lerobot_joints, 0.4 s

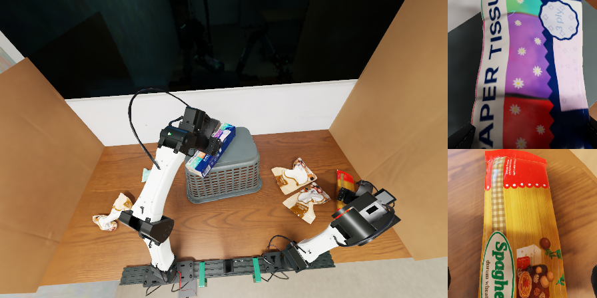R joints -67 111 60 1 -27 -27, 244 -646 68, 64 -36 -68, -50 -86 -1, 98. L joints -28 108 133 -75 9 5, 397 22 372, 52 -41 -75, -58 -81 4, 60. Camera -63 2 894, 63 -3 -77, -9 -100 -3
{"right_j1.pos": -67.2, "right_j2.pos": 110.6, "right_j3.pos": 59.9, "right_j4.pos": 1.0, "right_j5.pos": -26.5, "right_j6.pos": -27.2, "right_grip.pos": 100, "left_j1.pos": -27.9, "left_j2.pos": 108.3, "left_j3.pos": 132.7, "left_j4.pos": -74.6, "left_j5.pos": 8.7, "left_j6.pos": 4.8, "left_grip.pos": 61}

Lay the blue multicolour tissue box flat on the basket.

{"right_j1.pos": -67.2, "right_j2.pos": 110.6, "right_j3.pos": 59.9, "right_j4.pos": 1.0, "right_j5.pos": -26.5, "right_j6.pos": -27.2, "right_grip.pos": 100, "left_j1.pos": -26.5, "left_j2.pos": 115.5, "left_j3.pos": 143.7, "left_j4.pos": -76.9, "left_j5.pos": -0.9, "left_j6.pos": -2.5, "left_grip.pos": 20}
